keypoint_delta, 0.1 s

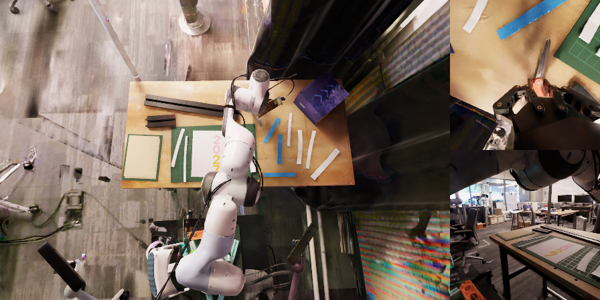R 159 1289 542, 1 100 -3, -86 -1 -51, 32. Camera 1308, 0 97 24, 100 0 0

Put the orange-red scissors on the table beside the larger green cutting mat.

R497505504471499489526500521
